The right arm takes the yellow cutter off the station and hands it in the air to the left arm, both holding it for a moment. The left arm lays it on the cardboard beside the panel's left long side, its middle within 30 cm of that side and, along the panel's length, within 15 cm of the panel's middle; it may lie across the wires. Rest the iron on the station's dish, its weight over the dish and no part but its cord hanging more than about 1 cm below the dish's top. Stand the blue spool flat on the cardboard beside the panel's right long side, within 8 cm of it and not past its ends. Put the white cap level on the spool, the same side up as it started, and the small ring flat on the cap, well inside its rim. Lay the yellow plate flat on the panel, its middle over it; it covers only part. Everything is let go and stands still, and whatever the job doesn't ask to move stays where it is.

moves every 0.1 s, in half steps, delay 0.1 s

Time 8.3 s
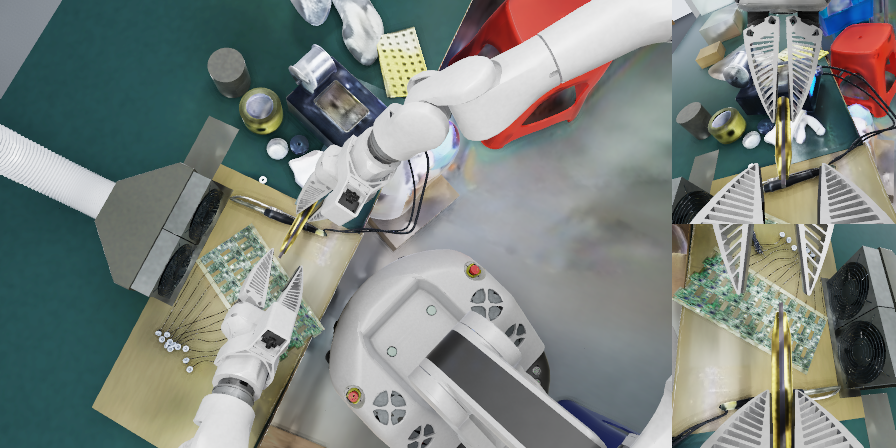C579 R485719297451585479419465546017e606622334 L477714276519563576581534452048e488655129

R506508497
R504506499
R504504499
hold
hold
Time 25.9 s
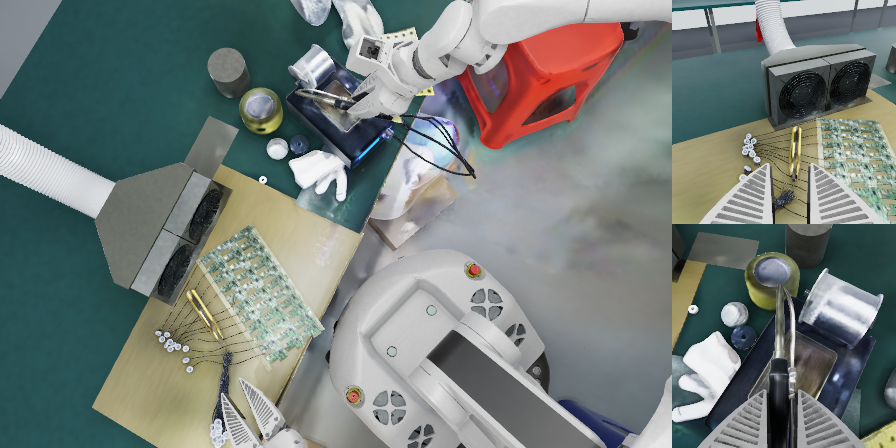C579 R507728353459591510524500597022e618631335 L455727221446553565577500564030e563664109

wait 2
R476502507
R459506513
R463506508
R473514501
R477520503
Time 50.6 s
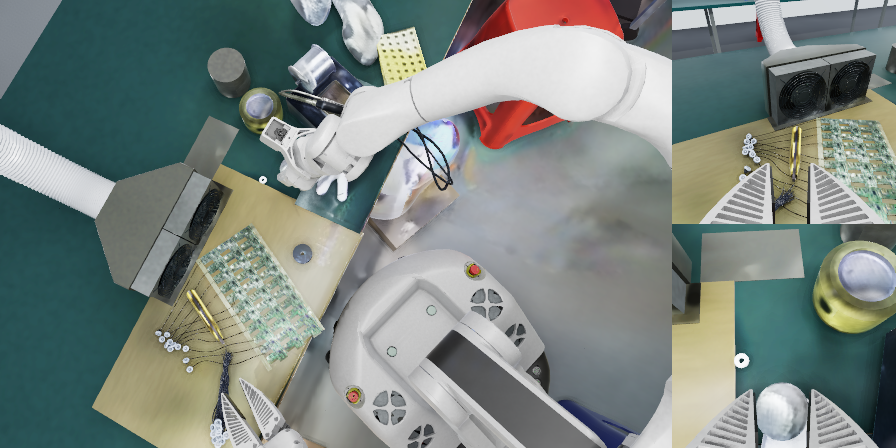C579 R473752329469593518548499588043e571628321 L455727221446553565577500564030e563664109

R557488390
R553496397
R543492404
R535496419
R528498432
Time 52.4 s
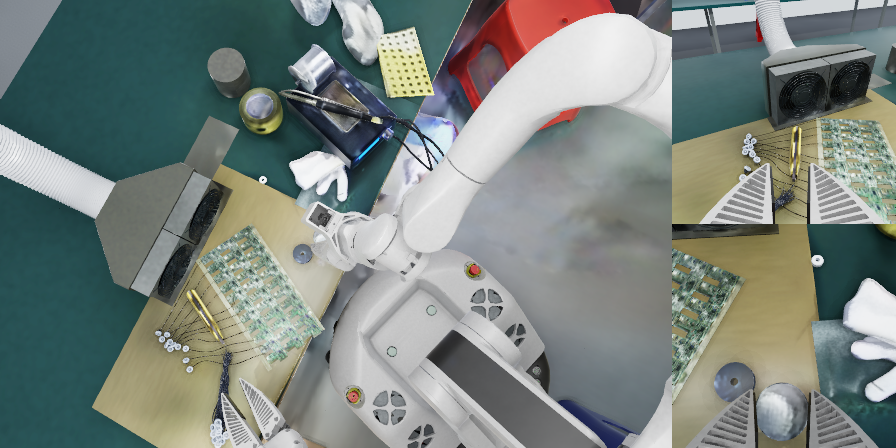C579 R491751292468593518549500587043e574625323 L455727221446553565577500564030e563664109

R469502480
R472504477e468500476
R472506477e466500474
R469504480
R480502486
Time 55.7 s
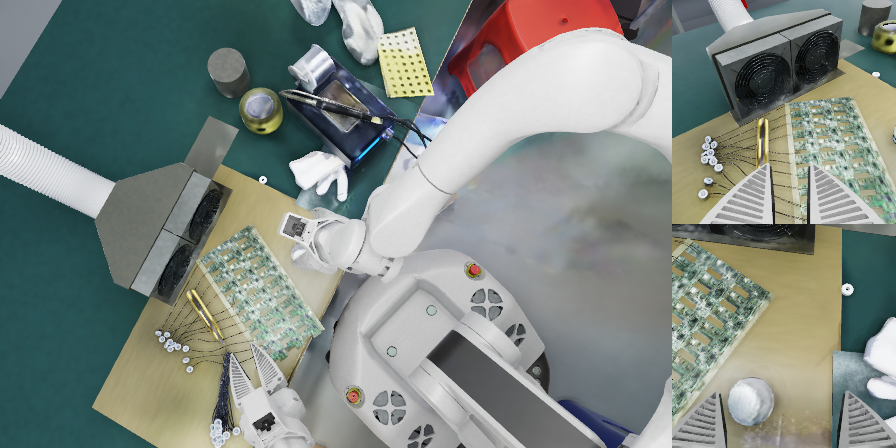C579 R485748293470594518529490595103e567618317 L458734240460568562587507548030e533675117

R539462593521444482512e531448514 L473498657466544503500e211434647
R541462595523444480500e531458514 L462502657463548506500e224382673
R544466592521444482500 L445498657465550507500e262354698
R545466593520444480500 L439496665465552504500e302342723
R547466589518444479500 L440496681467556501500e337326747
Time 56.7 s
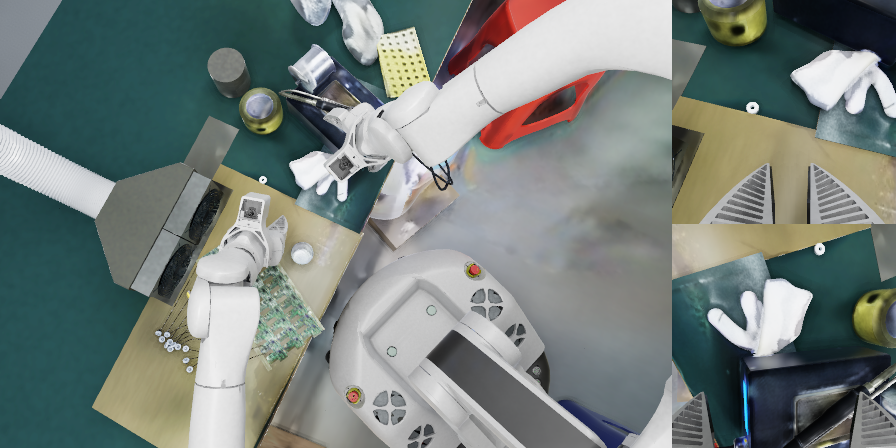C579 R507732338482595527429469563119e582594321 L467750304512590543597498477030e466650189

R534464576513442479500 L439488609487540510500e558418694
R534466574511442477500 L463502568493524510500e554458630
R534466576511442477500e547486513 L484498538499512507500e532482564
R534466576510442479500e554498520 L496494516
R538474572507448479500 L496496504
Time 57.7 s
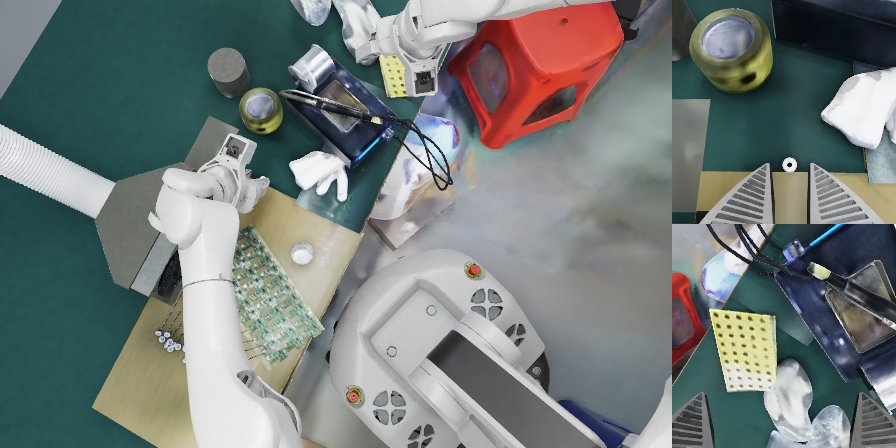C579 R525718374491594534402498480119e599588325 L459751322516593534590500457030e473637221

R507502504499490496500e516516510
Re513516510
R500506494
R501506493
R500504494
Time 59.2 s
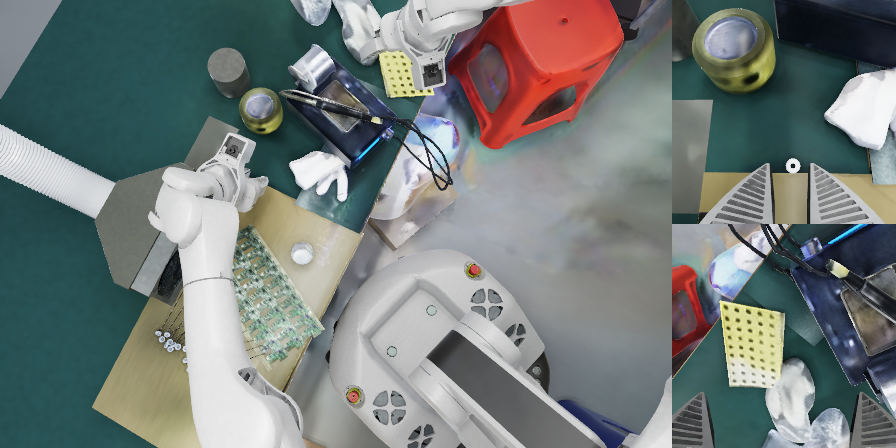C579 R527718377492594533404501473119e602591327 L458752323516593534590500457030e474638222

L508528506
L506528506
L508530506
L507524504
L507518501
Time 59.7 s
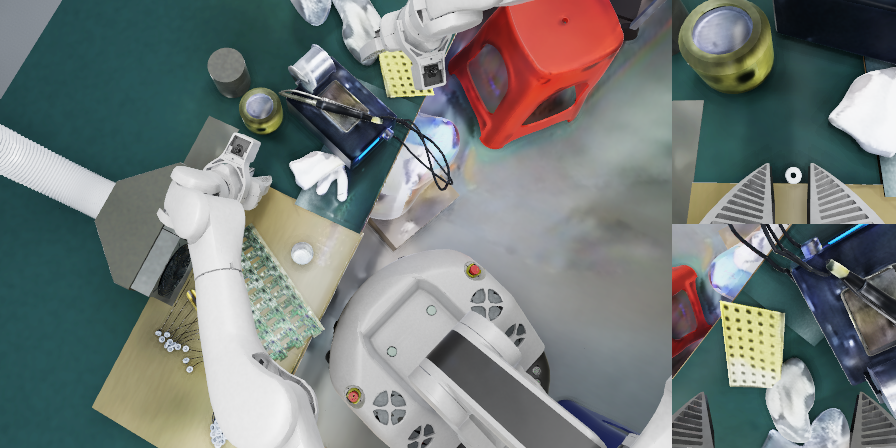C579 R527718377492594533404501473119e602591327 L459757325516593534590500457030e478640226

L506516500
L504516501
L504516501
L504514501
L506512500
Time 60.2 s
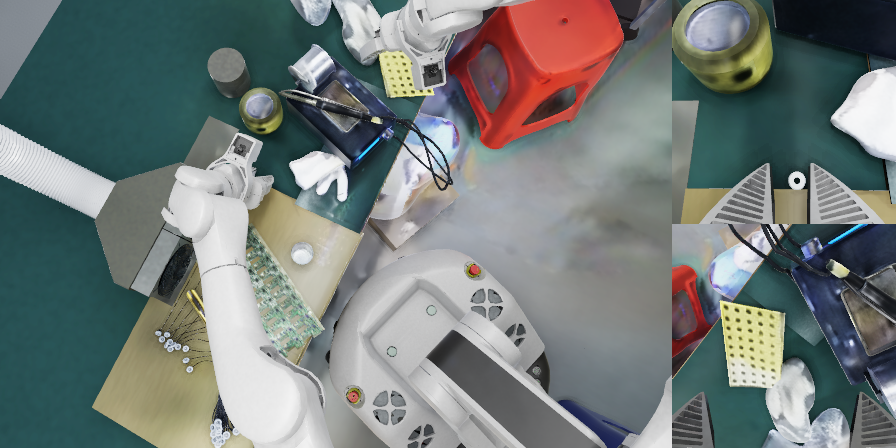C579 R527718377492594533404501473119e602591327 L460760326516593534590500457030e480641229

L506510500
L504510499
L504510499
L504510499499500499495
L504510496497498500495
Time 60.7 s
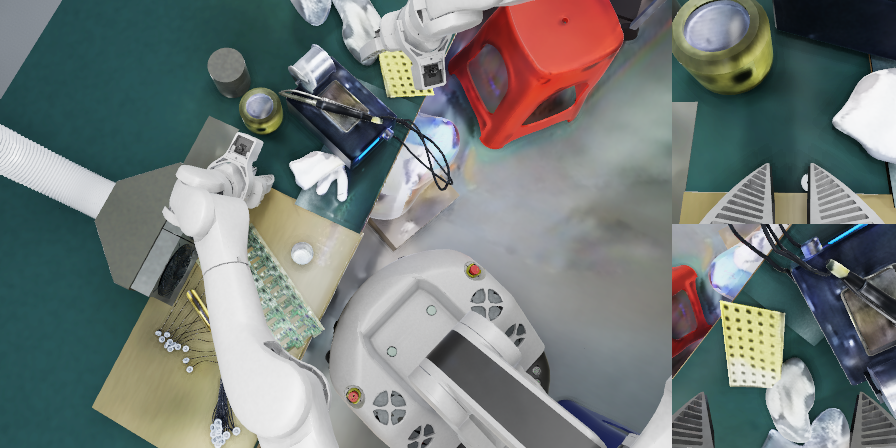C579 R527718377492594533404501473119e602591327 L460760327516593534590500457029e481642230

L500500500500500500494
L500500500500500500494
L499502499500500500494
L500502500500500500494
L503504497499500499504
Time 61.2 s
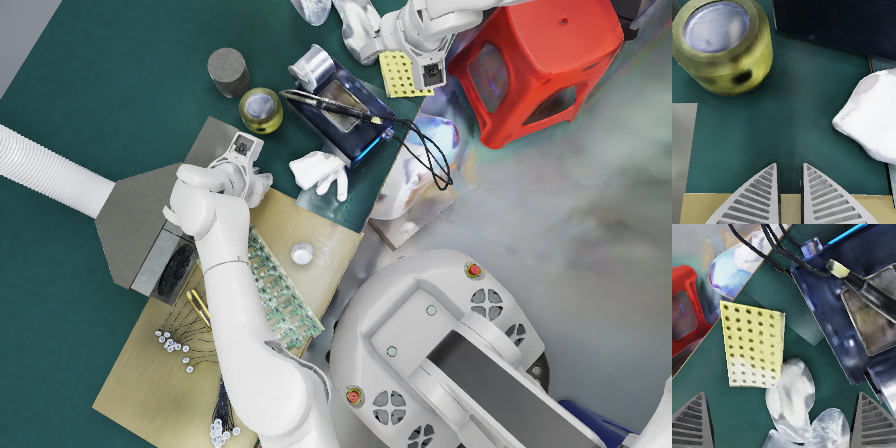C579 R527718377492594533404501473119e602591327 L460761327516593534590500457017e482642230

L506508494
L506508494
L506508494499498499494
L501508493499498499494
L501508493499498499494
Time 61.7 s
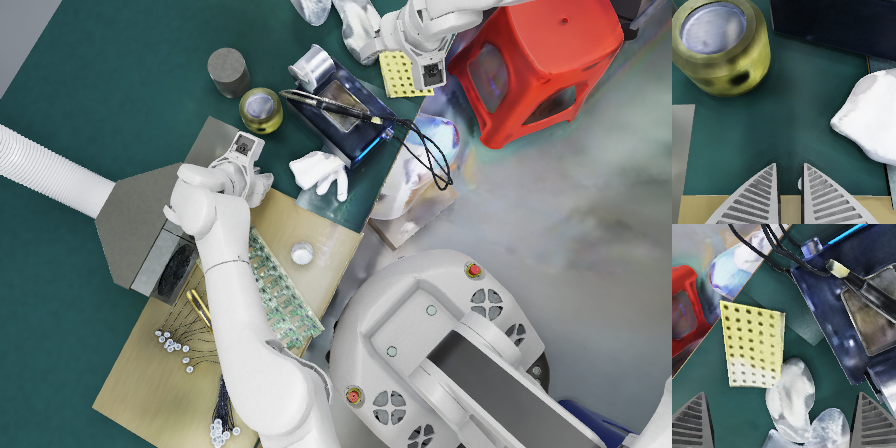C579 R527718377492594533404501473119e602591327 L461761327516593534590500456016e482642231

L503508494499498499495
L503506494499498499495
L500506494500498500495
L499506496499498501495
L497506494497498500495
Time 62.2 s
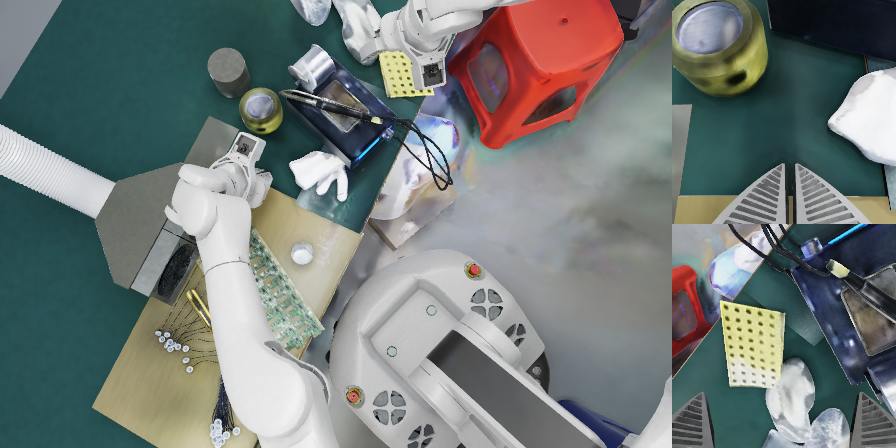C579 R527718377492594533404501473119e602591327 L461761327517593534590500456002e482642230

L497504497
L497504497
L497504497e494504494
L497504494500500500507e493504493
L504508493
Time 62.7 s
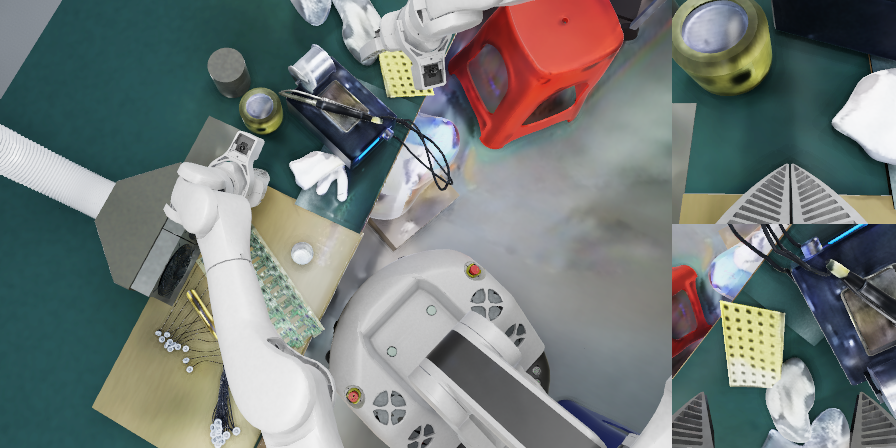C579 R527718377492594533404501473119e602591327 L460761327516593533590500457000e482642231

L503504497
L503504497
L503504497
L504504496
L504504496
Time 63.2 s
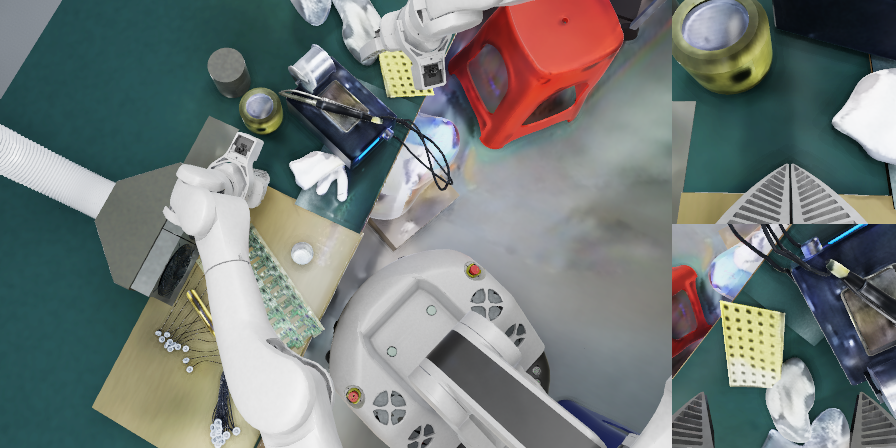C579 R527718377492594533404501473119e602591327 L460761327516593534590500457000e482642231

L504504496
L503504497
L503504497
L503504497
L504504496
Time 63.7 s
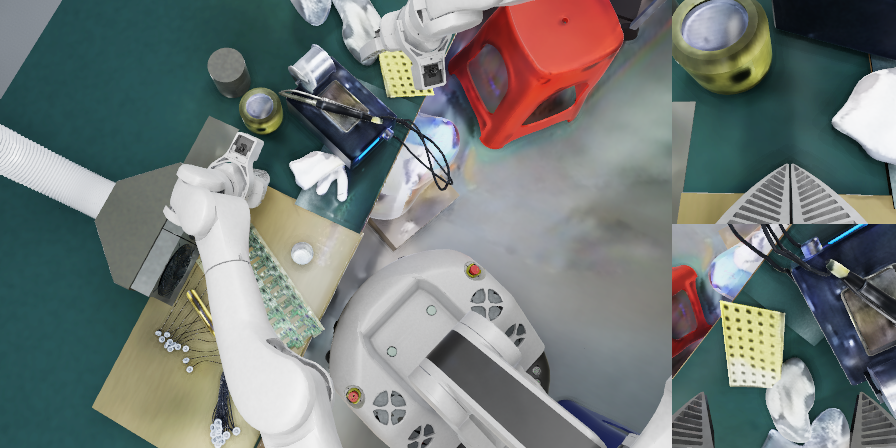C579 R527718377492594533404501473119e602591327 L460761327516593534590500457000e482642231

L504504496
L504504496
L503504497
L503504497
L503504497
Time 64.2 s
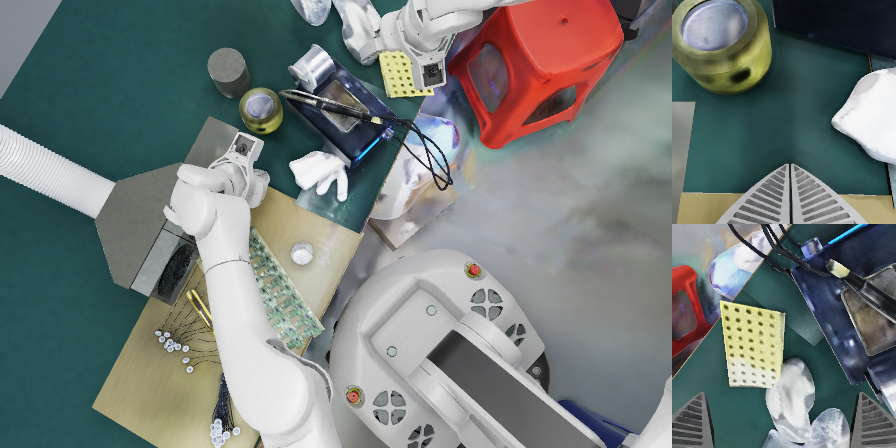C579 R527718377492594533404501473119e602591327 L460761327516593534590500457000e482642231

L503504497
L503504497
L500488492500500500490
L497472486
L492460480500498500530
L487448482501498501530
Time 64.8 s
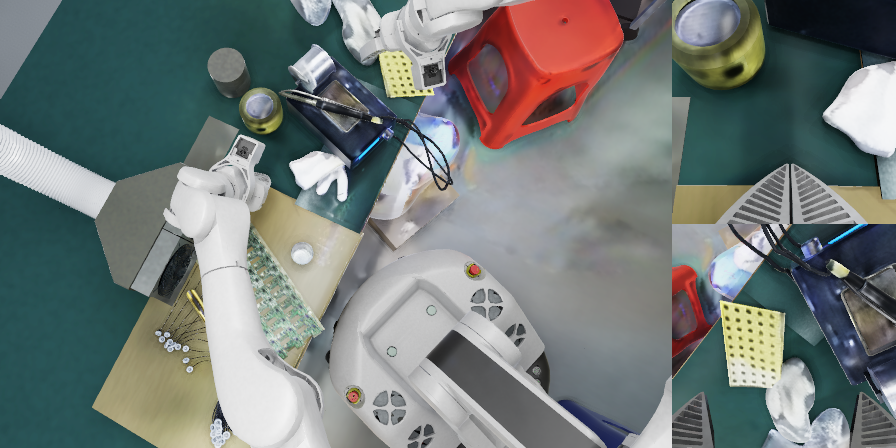C579 R527718377492594533404501473119e602591327 L461760324517593533590499457000e479642228

L489454486501500501522
L489462491
L494474500
L497484503
L499488507
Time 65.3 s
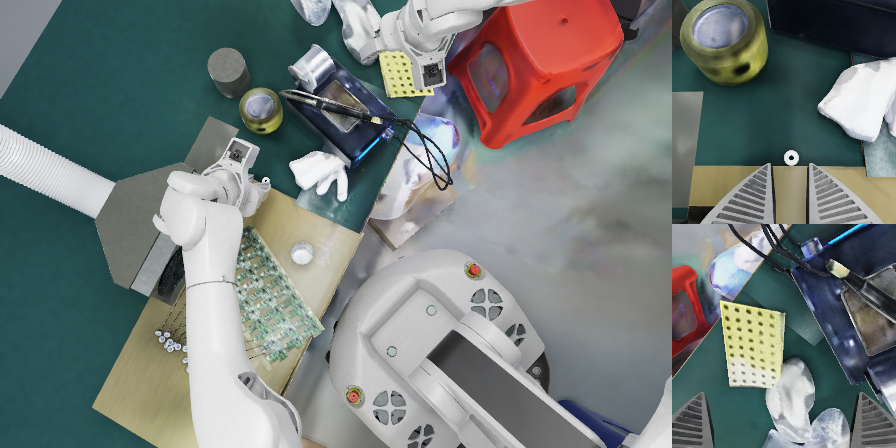C579 R527718377492594533404501473119e602591327 L459753320516593532590500457028e473639220

L499488507
L499490507
L500490508
L500492506
L500494503
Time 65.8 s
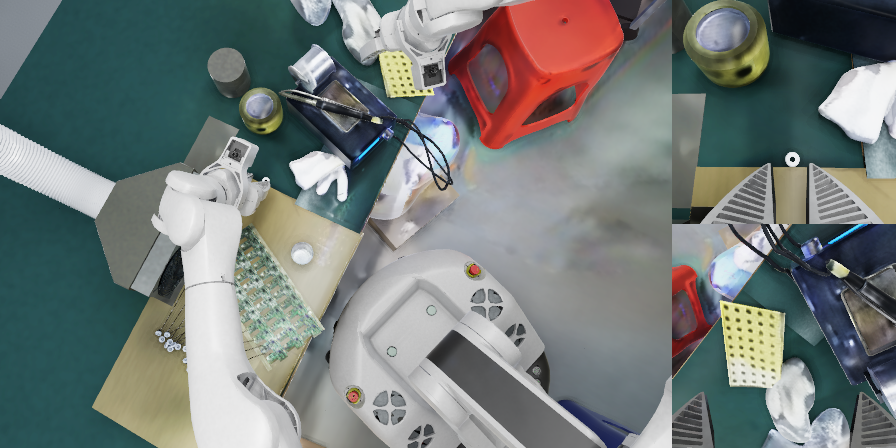C579 R527718377492594533404501473119e602591327 L459752321516593533590500457028e473638220

hold
hold
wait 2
L507518507
L513530513
L514530511
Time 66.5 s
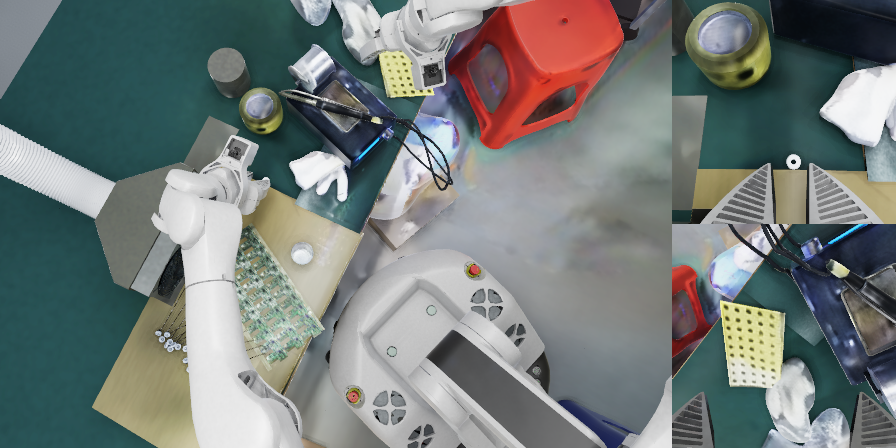C579 R527718377492594533404501473119e602591327 L460753322516593533591500458028e473639221

L510528510
L506528508
L506528506
L504526504
L503522503
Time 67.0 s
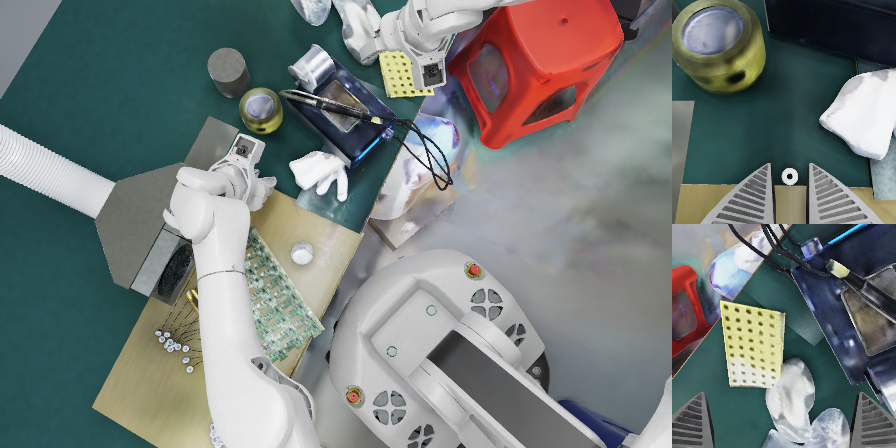C579 R527718377492594533404501473119e602591327 L462758324516593534591499458028e477641225

L503516500
L501514499
L500516500
L501516501
L501514501
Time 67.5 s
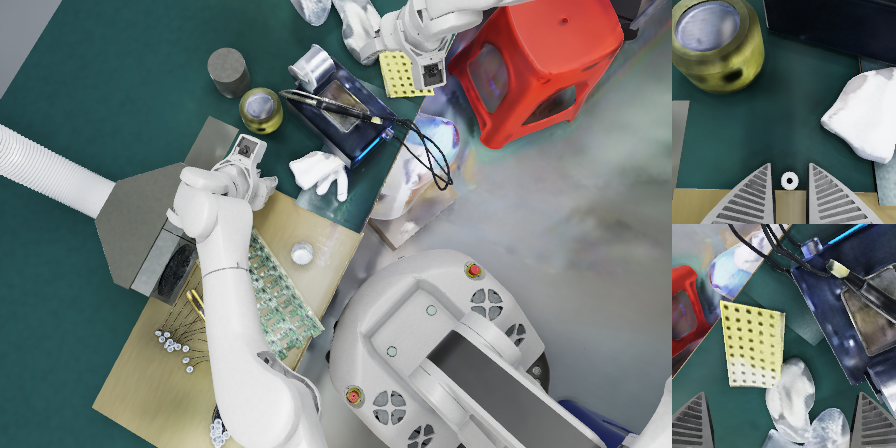C579 R527718377492594533404501473119e602591327 L462760325516593534591499458028e478642227

L500512500
L500512500
L501512499
L501512499500500500495
L500510497500500500495
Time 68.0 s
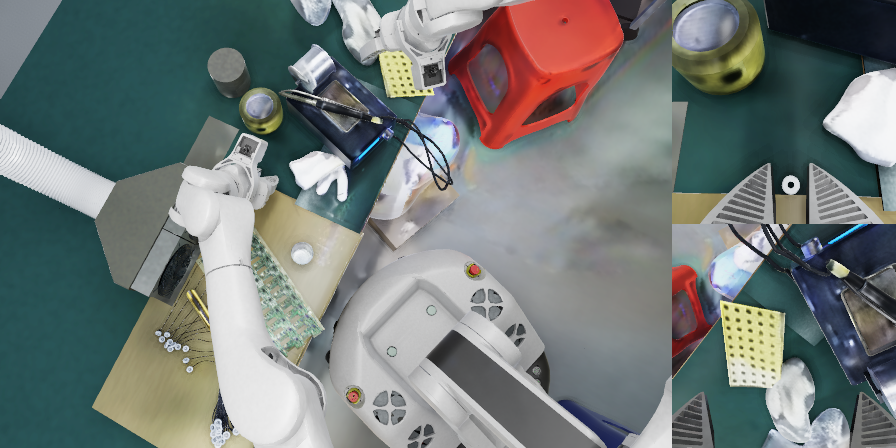C579 R527718377492594533404501473119e602591327 L462761326516593534591499458028e480642228

L500508497500500500494
L501504499500502500494
L501504499500502500495
L500504497500500500494
L500504497499500501494
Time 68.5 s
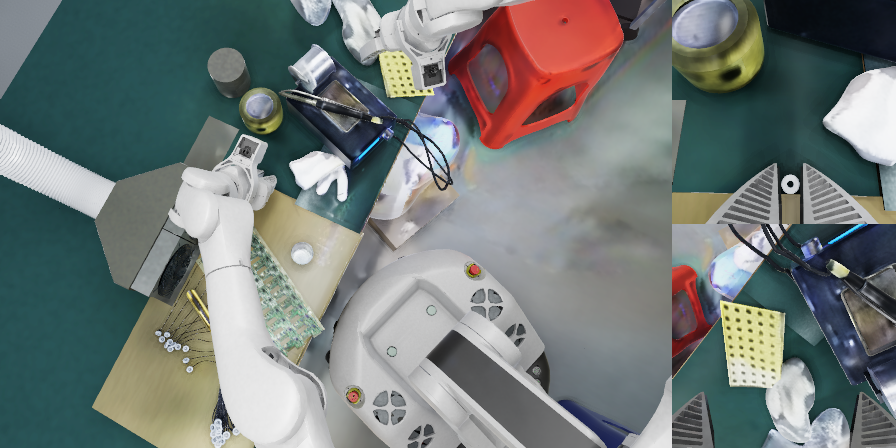C579 R527718377492594533404501473119e602591327 L462762326517593534591499458017e480643228

L501502499499500501494
L500502497500500500495
L496500499500500500495
L496498499500500500495
L497500497500500500507
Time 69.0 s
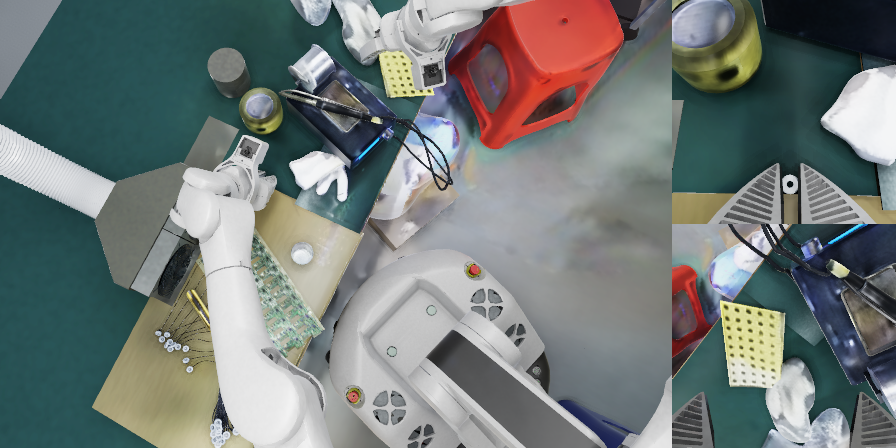C579 R527718377492594533404501473119e602591327 L463762325517593534591499457013e479643228

L499500499
hold
hold
L500478489
L503456480
L504452439
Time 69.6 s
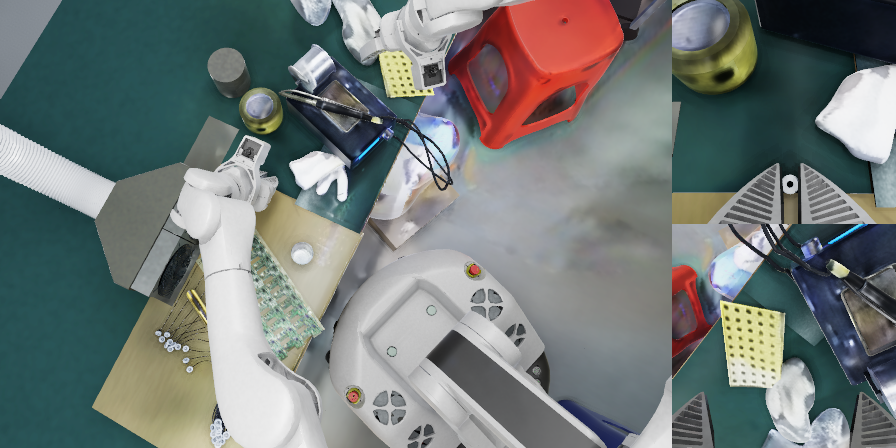C579 R527718377492594533404501473119e602591327 L464760324517593533590499457013e477643224

L503468443
L507476408
L520472387
L519470363
L516478377
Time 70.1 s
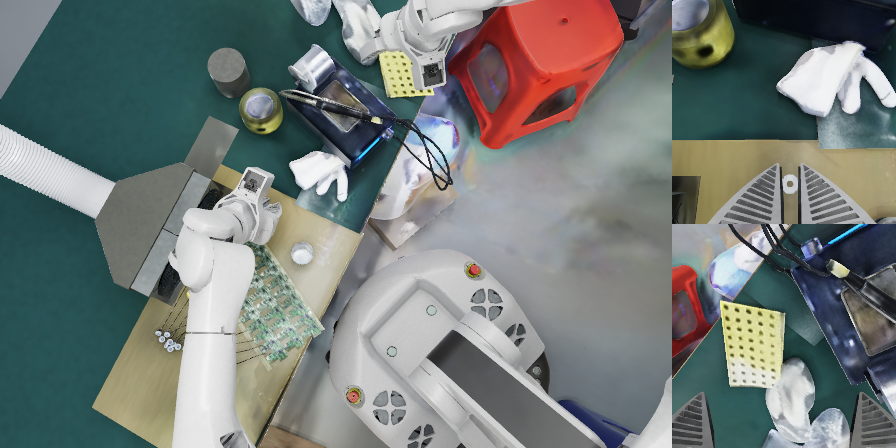C579 R527718377492594533404501473119e602591327 L467750305517592534590500457013e465641200

L514482395e490502397
L510500431e499508434
L507520453
L504516479
L504504493
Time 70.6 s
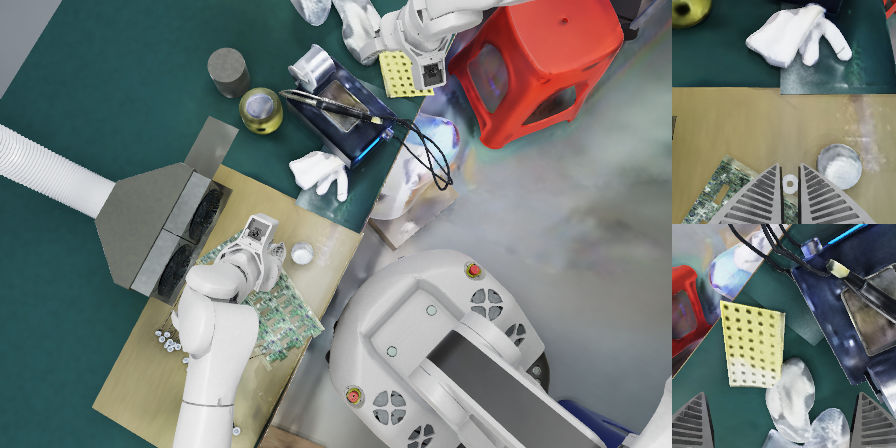C579 R527718377492594533404501473119e602591327 L469748287516593534591500457013e462641181

L504500499
hold
hold
L504498501
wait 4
L514502500
L527502499
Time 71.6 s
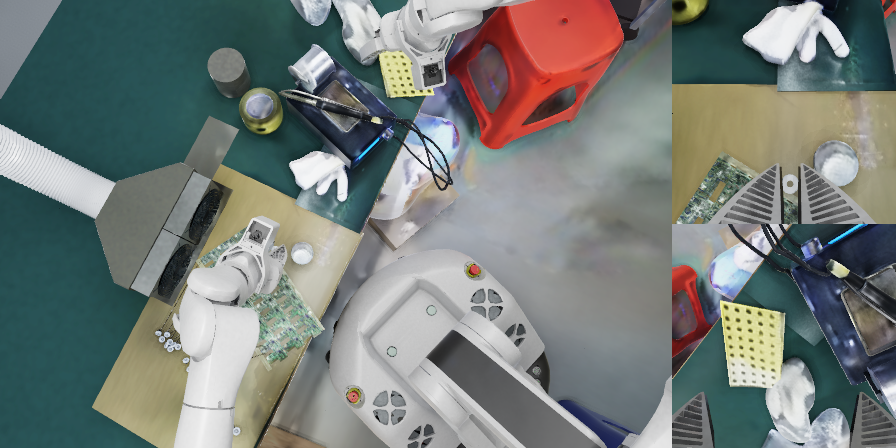C579 R527718377492594533404501473119e602591327 L470749287516593534590499457013e462641180

L535506493
L537506492
L537508492
L535510493
L524508493
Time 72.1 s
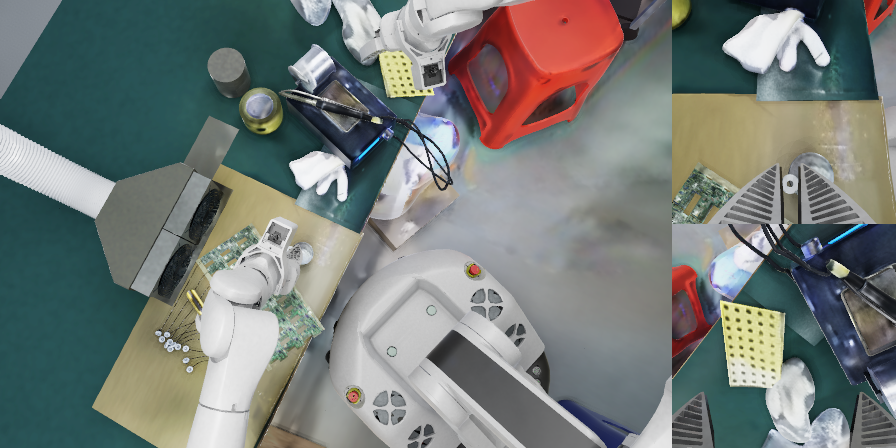C579 R527718377492594533404501473119e602591327 L478749286516593534590500457013e463644180

L521508493
L520506494
L520506494
L511510497e497492506
L506514497e497488506
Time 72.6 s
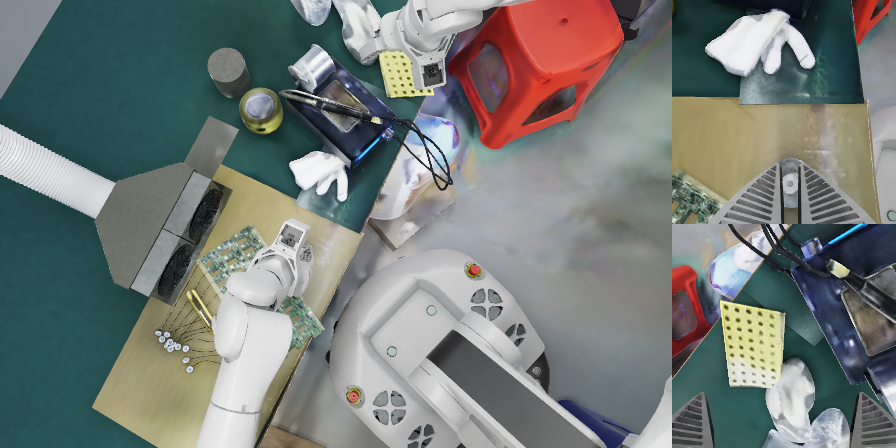C579 R527718377492594533404501473119e602591327 L483751285517593534590499457013e463646180

L493506504
L490504504
L496510499
L497508500
L497508500
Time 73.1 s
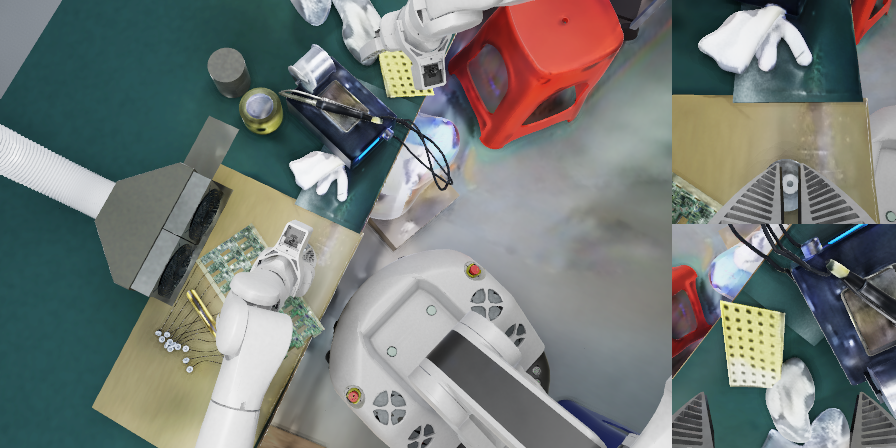C579 R527718377492594533404501473119e602591327 L484753285517593534590499457013e463645180

L496508499
L496508499500500500517
L496506499500500500517e497492503
L494504497499500501512e497490503
L492496503
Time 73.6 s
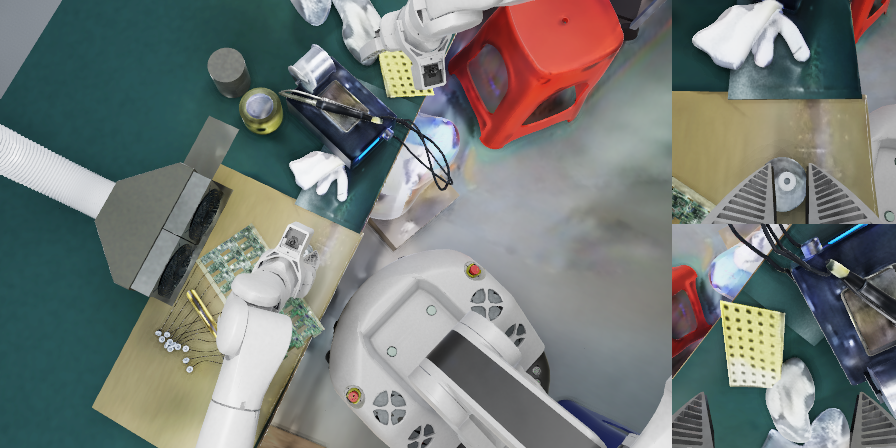C579 R527718377492594533404501473119e602591327 L484755285518593534590498457028e463645180

L493498501
hold
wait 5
R506516508 L499480496501498501500
R513532518 L497458492501496501500
R524560535e520556525 L480452452507480504500
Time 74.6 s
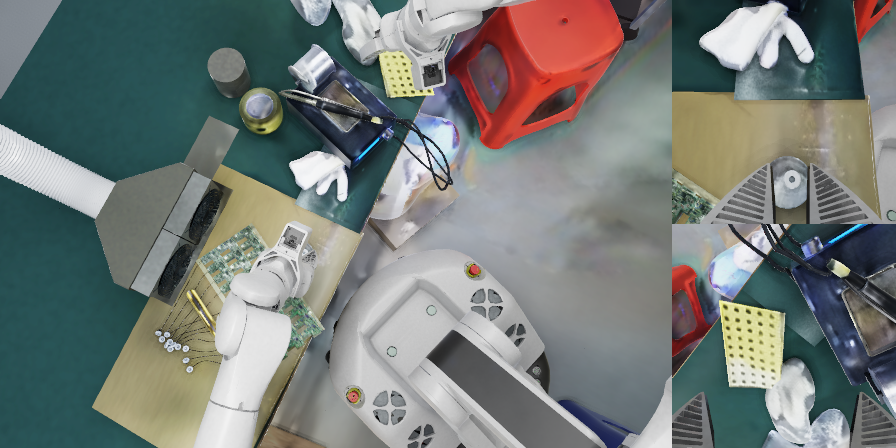C579 R527719377491594533404501473119e602593327 L483752285516593534591499458029e464643178

R534578548e525576531 L462458416511464509500
R541590547 L455484367511454511500
R538590544 L455494350511450511500
R528578531e513568516 L454496346514448509500
R525572520e514566514 L431494329514442511500
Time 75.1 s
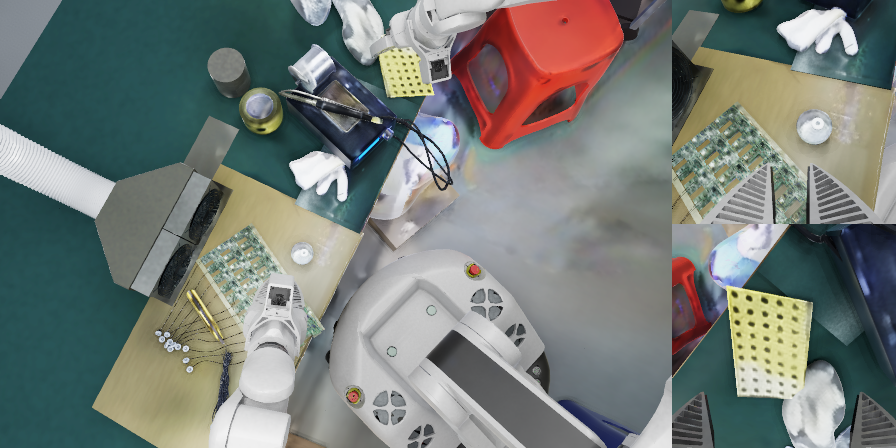C579 R533735388491594533404500473119e605606332 L474740268497588548599510488029e469636151

R517546506 L483508378511464503500e618544355
R511532500 L475502336521450501500e687598300
R497524500 L442490289530432504500e758602257
R497518500 L413482234538418504500e829578232
R496506504e507514501 L373480175541402504500e888534229
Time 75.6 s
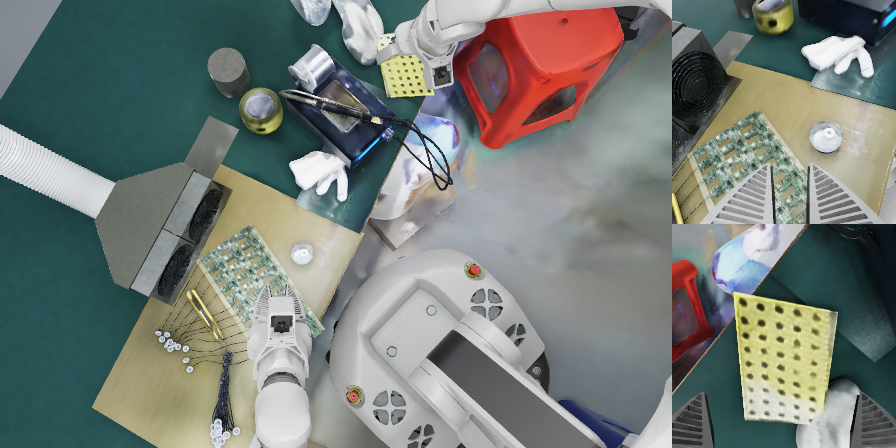C579 R537747390492594532404501473119e606615334 L473734265488579561599513503029e485644132

R493498504e510512501 L342480135541394504500e916486249
R504502504 L327482105541390504500e922442286
R504502501 L334490109535398504500e888412337
L356496135530410504500e831400393
L403502207518432504500e736410445
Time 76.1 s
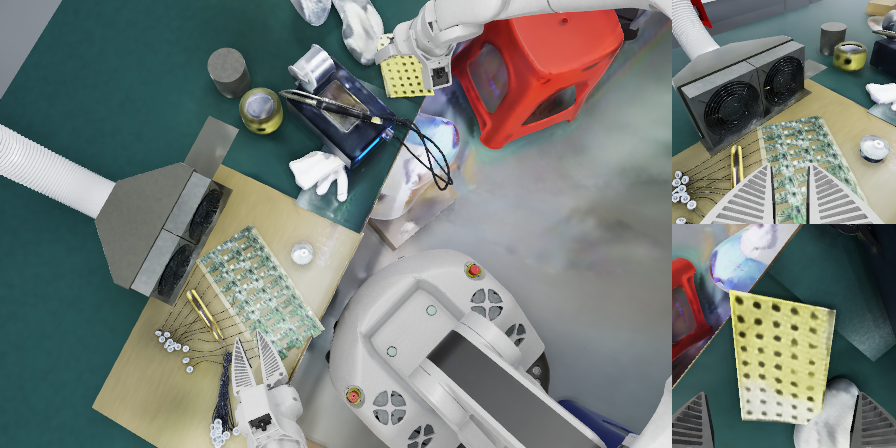C579 R536747390492594533404501473119e607617334 L457727235463559572590503544029e527655105

L456508317510460501500e632444485
L493502439506488500500
L499498487
hold
hold
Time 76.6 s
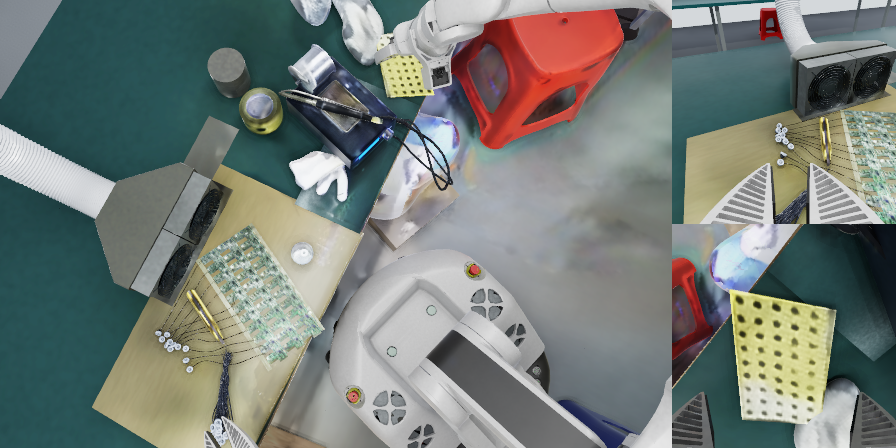C579 R536747390492594533404501473119e607617334 L448727205446553565577499564029e555645099

hold
hold
hold
R499522504
R497542511
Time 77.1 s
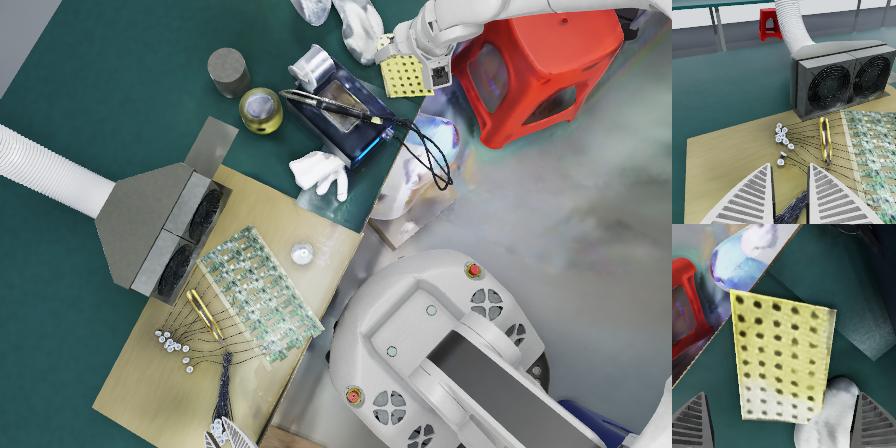C579 R536747391492594533404501473119e606618334 L448727205446553565577499564029e555645099

R499536507
R497532500
R496532499
R496532499
R497526500
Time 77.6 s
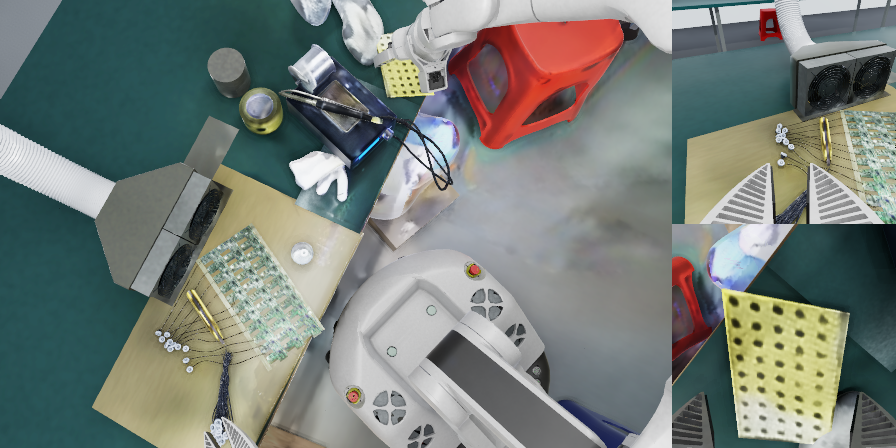C579 R536756392492594533404501474119e604624334 L448727205446553565577500564029e555645099

R496516501
R497514500
R494512500
R494512500
R494510503
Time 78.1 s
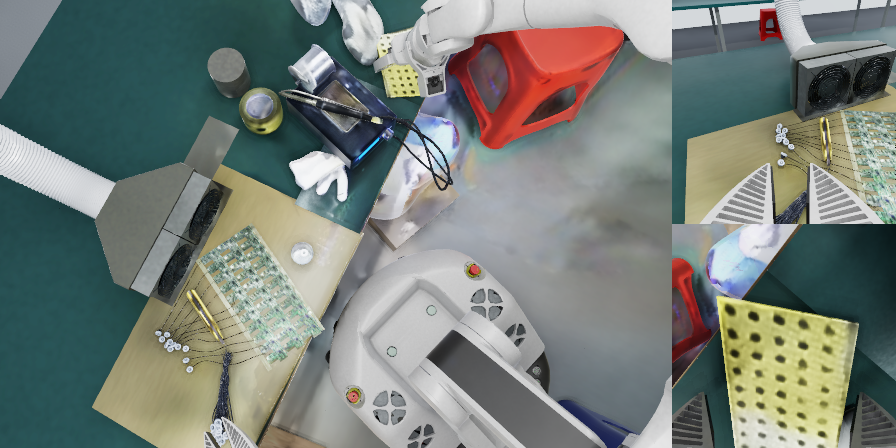C579 R536760392492594532404501473119e603627334 L448727205446553565577500564029e555645099

R496506501
R494504503
R493504501
R494504500
R496504501
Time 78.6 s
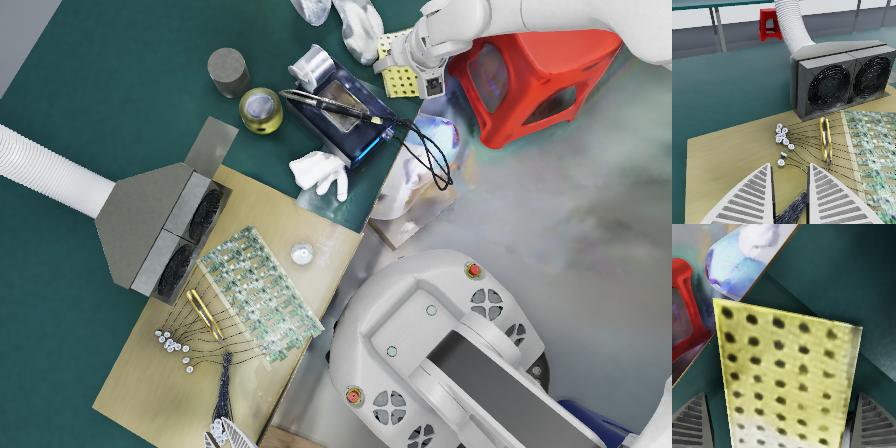C579 R536761392492594533404501473119e602628334 L448727205446553565577500564029e555645099

R494502503501500501495
R494500503501500501495
R494498503501500501492
R496498501500500503492
R494498500500500503492
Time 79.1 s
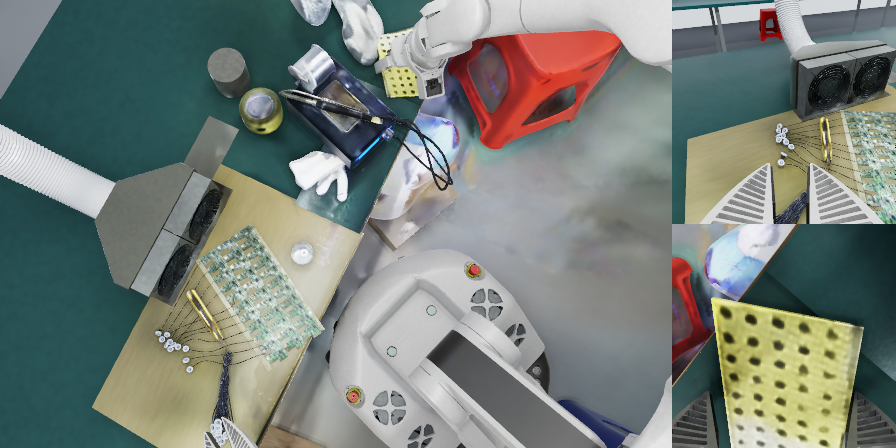C579 R536762392492594533404501473112e602628334 L448727205446553565577500564029e555645099

R497498500500500500492
R499498501500500500492
R499498501500500500492
R500500500500500500495
R500500500500500500495
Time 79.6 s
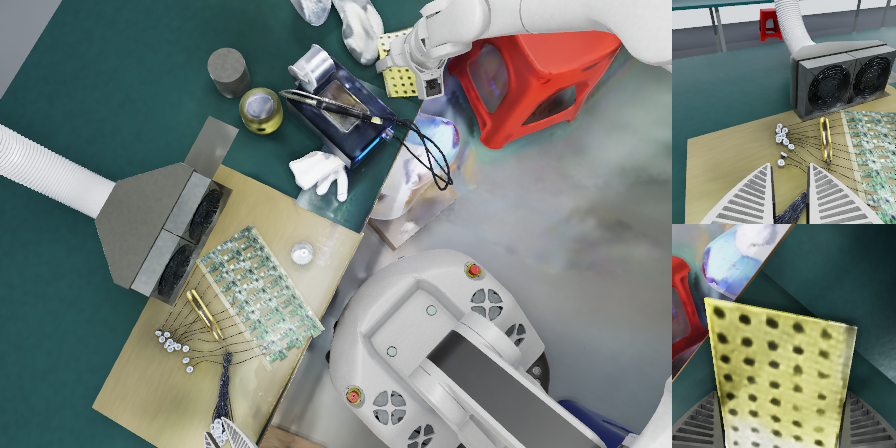C579 R536762392492594533404501473101e602628334 L448727205446553565577500564029e555645099

R500500500500500500506
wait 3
R500476500
R500452500
R501412499
R504386499
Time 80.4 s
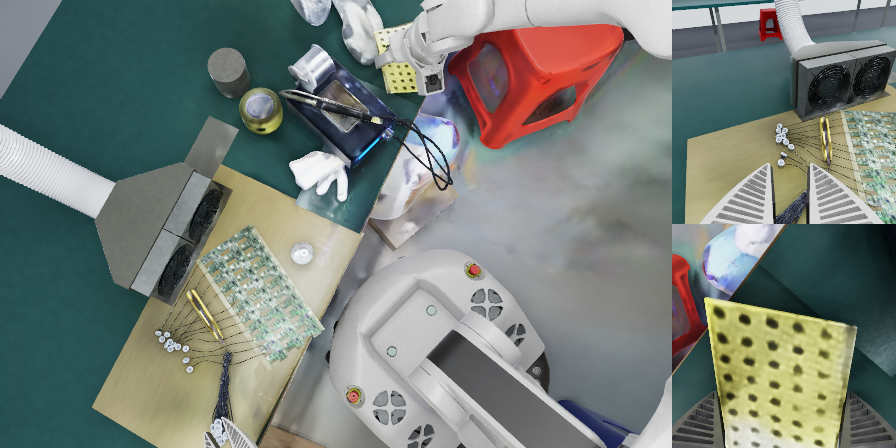C579 R535755392491594533404501473101e604624334 L448727205446553565577500564029e555645099

R489370480499496501500
R479370462499494501500e538434493
R455402424500488500500e521452493
R437436397500482500500
R429468381500478500500
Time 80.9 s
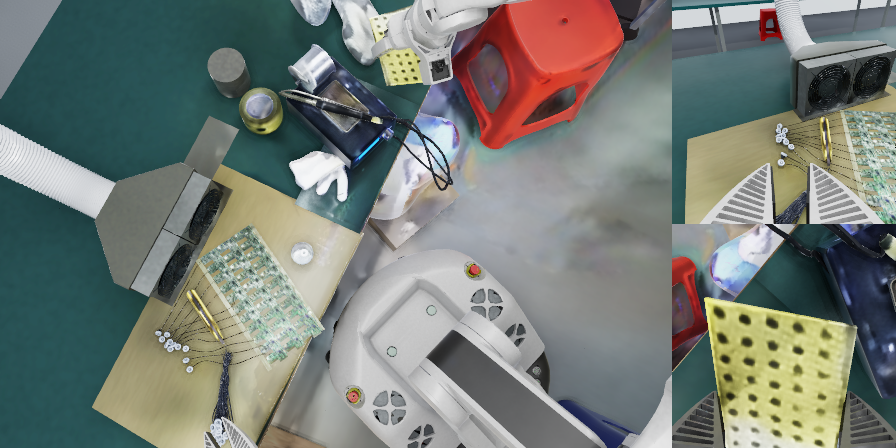C579 R529729381490594532406501467101e609609333 L448727205446553565577500564029e555645099

R425480377500476500500
R427492373499478499500
R427498373499478499500e452506494
R428504371499478499500e446516494
R434512371497478497500
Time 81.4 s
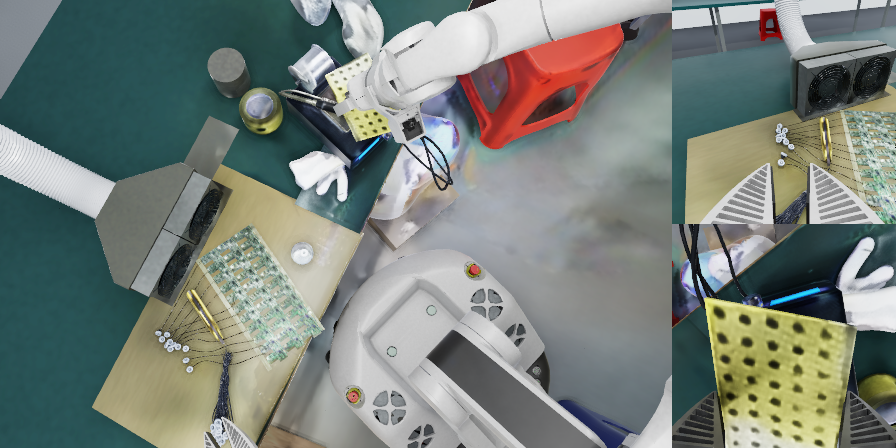C579 R510724351483594529414500450101e600605331 L448727205446553565577500564029e555645099

R434510371499476496500
R432508370499476496500
R432510367500478497500e425526476
R431512371499478499500e424536472
R434520374497478497500
